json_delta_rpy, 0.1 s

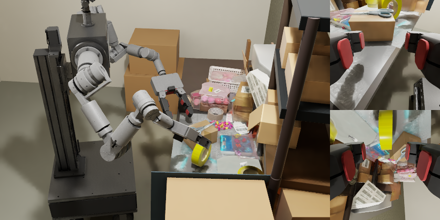R 557 -453 192, 52 47 -71, -69 72 -3, 106. L 542 -99 85, 22 -88 -43, -97 -24 -1, 106. Base. Camera 220 -1805 1311, 11 82 -56, 99 -13 0

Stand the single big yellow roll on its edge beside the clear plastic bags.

{"done": true}
